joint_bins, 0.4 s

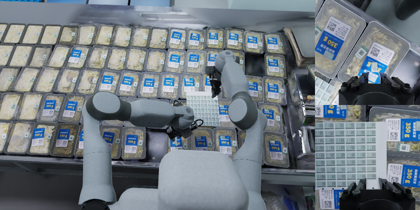R joints 30 78 -115 24 53 -4 -72, 690 -242 90, 0 0 -100, 100 2 0, 32. L joints 143 82 -88 -90 -16 17 59, 414 -37 85, 0 0 -100, -53 85 0, 26. Camera -43 35 1319, 47 2 -88, 5 -100 0

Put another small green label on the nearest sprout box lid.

121 130 128 123 128 129 131 92 141 126 120 127 143 133 133 73
